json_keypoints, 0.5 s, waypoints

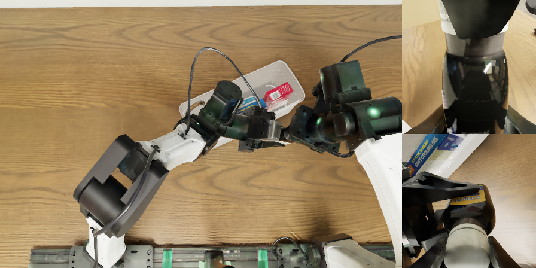R 258 -171 214, 21 25 -94, -30 -90 -31, 30. L 276 -157 142, -12 -95 -29, -97 17 -16, 31. Camera 25 34 900, 32 0 -95, -1 -100 0
{"right": {"points": [232.5, -201.2, 327.1, 265.1, -148.6, 221.4, 250.5, -193.4, 206.2]}, "left": {"points": [290.6, -42.9, 176.1, 250.9, -152.4, 137.7, 300.4, -161.3, 145.8]}}

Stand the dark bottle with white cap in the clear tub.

{"right": {"points": [235.7, -202.6, 322.5, 268.9, -155.2, 215.2, 248.9, -190.1, 202.0]}, "left": {"points": [291.3, -42.8, 175.5, 259.7, -153.8, 137.5, 297.0, -160.0, 144.1]}}
